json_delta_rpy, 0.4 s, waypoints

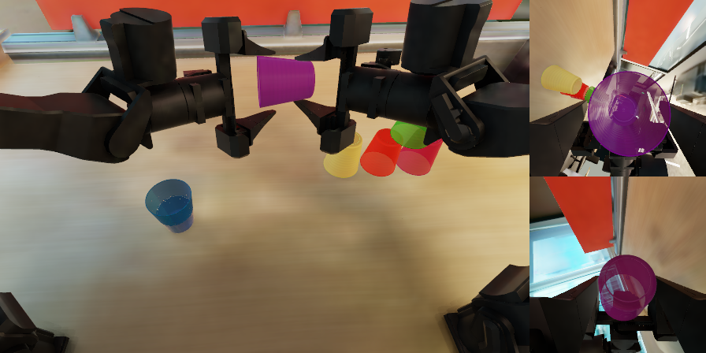R 325 -78 230, 68 69 -24, -32 -1 -95, 57. L 323 -27 224, 53 -83 -18, 34 1 94, 86. Camera -55 -1 465, 63 -3 -77, -5 -100 0

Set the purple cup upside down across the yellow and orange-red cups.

{"right": {"position": {"x": 0.9, "y": -17.8, "z": -0.3}, "rotation": {"roll": -0.3, "pitch": -0.1, "yaw": 0.0}, "grip": 0.59}, "left": {"position": {"x": -3.6, "y": 24.0, "z": 1.3}, "rotation": {"roll": 0.0, "pitch": -0.1, "yaw": 0.1}}}
